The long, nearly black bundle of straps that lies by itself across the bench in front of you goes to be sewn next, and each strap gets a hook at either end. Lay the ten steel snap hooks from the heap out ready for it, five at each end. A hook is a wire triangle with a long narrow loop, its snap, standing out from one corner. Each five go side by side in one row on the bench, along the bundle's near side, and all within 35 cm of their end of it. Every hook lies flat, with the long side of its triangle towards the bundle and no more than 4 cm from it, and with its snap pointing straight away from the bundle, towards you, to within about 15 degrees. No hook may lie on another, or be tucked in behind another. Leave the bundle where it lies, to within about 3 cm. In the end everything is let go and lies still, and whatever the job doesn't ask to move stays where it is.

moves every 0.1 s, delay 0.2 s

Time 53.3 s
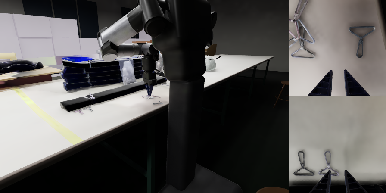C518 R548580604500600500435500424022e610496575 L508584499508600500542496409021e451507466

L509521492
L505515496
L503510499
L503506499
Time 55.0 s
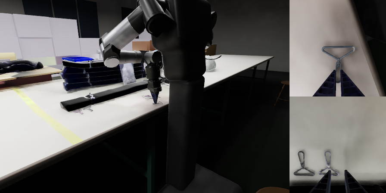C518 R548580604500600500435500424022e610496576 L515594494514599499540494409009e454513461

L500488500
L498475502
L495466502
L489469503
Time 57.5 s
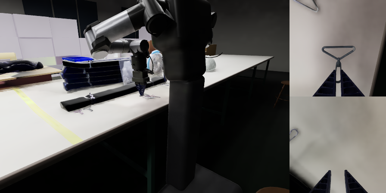C518 R542580585500600500522500402022e609495577 L492579490510599500579492439009e442500446

R487501463500453500500 L465502494498474501491
R487500463499453500500 L464502494499473501491
R486500463499454500500 L463501495499473502491e500494476
R486500464500454501500 L463501495499474501491e501496479
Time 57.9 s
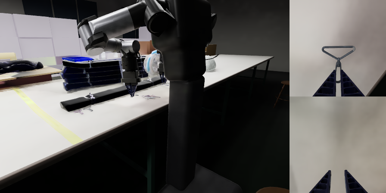C518 R538580571500600500580500440022e603499578 L477580488507600501596493473009e440496436

R487500463500453501500 L463502495499474501491
R487500463500453500500 L462502495499474501491
R487501463500453500500 L463502496499474501491
R487501464500453500500 L462502496500474502491
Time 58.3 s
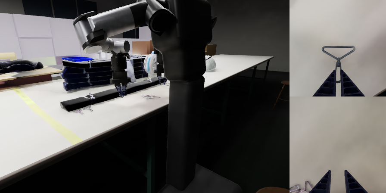C518 R532580556500600500600500506022e592502579 L462580486505600503599495510009e440493428

R487500464500453500500 L463502496500474501491
R487500464500453500500 L462501496500475501491
R487500463500453500500 L461501497500475501491
R489500468500458500500 L466501497500477501491
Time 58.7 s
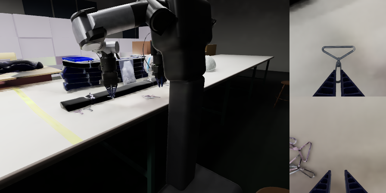C518 R527580541500600500572500570022e577505578 L447580485502600503589497546009e440491424

R490500472500463500500 L469502498500480501491
R493501481500475500500e472491497 L478502498501486500491e502505498
R494501487500484500500e478489499 L486501499501490500491e502506498
R497500495501492500500 L495502499500495500491
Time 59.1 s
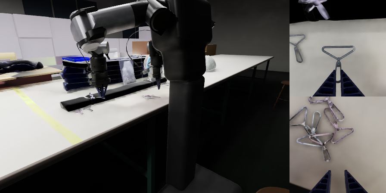C518 R523580529500600499522500598022e563506575 L433580484499600504571498570009e440490423

R499500497
hold
hold
hold
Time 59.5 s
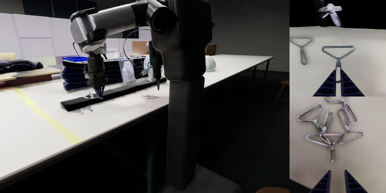C518 R522580527501600500511500599022e558504574 L431580484499600505567497574009e440491422

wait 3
R497511495 L495509495
R495522490 L489518490498500500491
R499527492 L491524491
R501527498 L497526497
R502520500 L500520498
R502514500 L500514499
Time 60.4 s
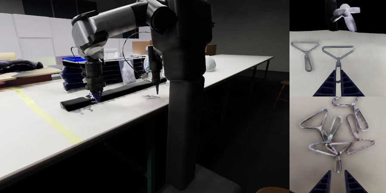C518 R520589524500600500511500599022e557507572 L428588482499600503567499575009e441494423

R501508500 L499507500
R501505500 L501505500
R500503499 L500502500
R501502500
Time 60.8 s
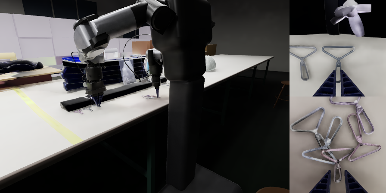C518 R520593524500600500511500599022e558509571 L428593481499600502566499575009e442497424

hold
hold
hold
R501501500500500500478 L500500501500501500514
R500501501500500500478 L500500500500501500513
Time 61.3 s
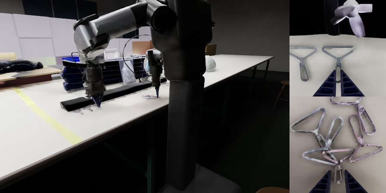C518 R520594524500600500511500599022e558510570 L428593481499600503566499575009e442497424

R500500500500500500490 L500499501500500500510
R500500500500500500491 L500498501
R500494500500500500491 L500494501
R500488500500500500491 L500489500
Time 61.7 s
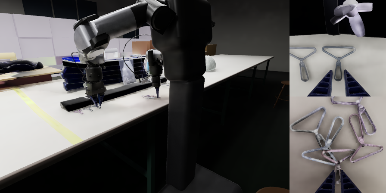C518 R520594524500600500511500599010e558510570 L428593481499600502567499574021e442497424

R499475502 L500477502499500500500
R499466504 L502469504
R498469510 L506470511499501500500
R498475515 L510476513
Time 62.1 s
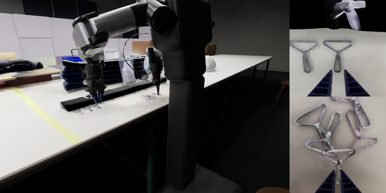C518 R522587524501600500511500599010e558507572 L428587481500600501566499575021e441494424

R499486511e502484510 L508487511
R498495503e499491505 L503496504
hold
hold
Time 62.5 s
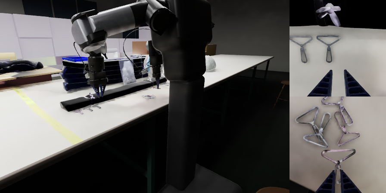C518 R521579528500600500511500599010e559501576 L431580485499600500567500574021e440492426

hold
R504500513500503500491 L515499508500499500496
R509500527501506499491 L529500515
R514501544502510497491 L547500526500499499500
R516502553502512497491 L557500531500498500500
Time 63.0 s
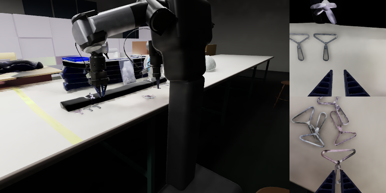C518 R523579532501600500514499599010e561499578 L435580487499600500565500576019e440493427

R516502560503514497491 L563500535501499500500
R515502559503513497491 L562500533500498500500
R513502560503513497491 L562500533500498500500
R512502561503514497491 L562500534501498500500
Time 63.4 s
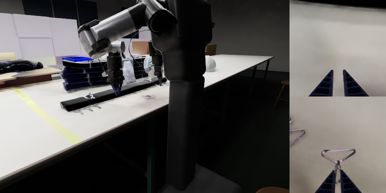C518 R529580554505600503530495595010e574493584 L458580499499600500562500579018e443501439

R510502561504513498491 L561500533500498500500
R510502562504513498491 L561500533500498500500
R509502555503512498491 L553501529
R507502550503511498491e502503499 L546501525500498500500e521499542
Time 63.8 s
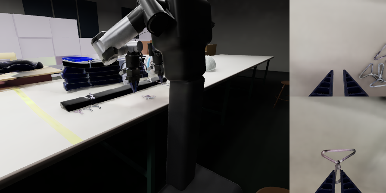C518 R534581578510599506546490588010e582488586 L484580513500600500558500582018e450510458

R504501535502507498491e499505499 L531501518e512491532
R503501522501505499491 L520501513
R500501509 L509501506
R499500503 L502500502
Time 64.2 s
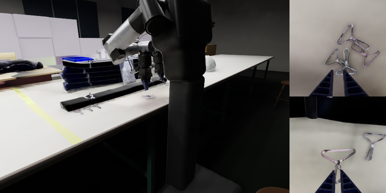C518 R537581596514599509556485581010e583487586 L502580522500600501556499583018e458511473

hold
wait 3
R503509505 L502511502
R508518511501499500491 L506522504
R510525508 L508527502
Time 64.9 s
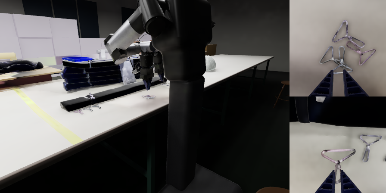C518 R537582598513599508557485581010e583488586 L503581523500600501556500583018e460511475

R506526502 L504527500e504503502
R503520499 L502521499e501500502
R503514500 L500513499
R502509500 L501507500
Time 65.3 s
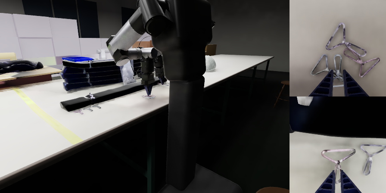C518 R539591601513599509557485581010e582492585 L505591524500600501556500583018e463513475

R503506500 L502505500
R502503500 L502503500
R502501500 L502501499
R502501500 L503501500
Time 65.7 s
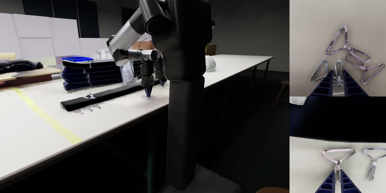C518 R539594601513599509557485581010e582493584 L504594524499600501556500583018e463513475

R502502500 L502501500
R502502500
R502501500
R502501500
R502502500
